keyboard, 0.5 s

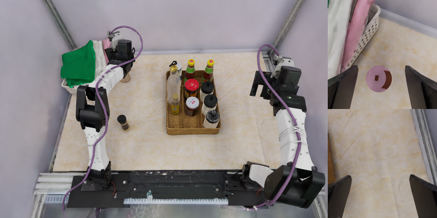R 394 726 500, 17 59 79, 98 0 -21, 87. L -259 799 764, -39 43 81, 90 2 43, 73. Camera 952, -3 87 50, 100 4 0

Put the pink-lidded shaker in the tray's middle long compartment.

-
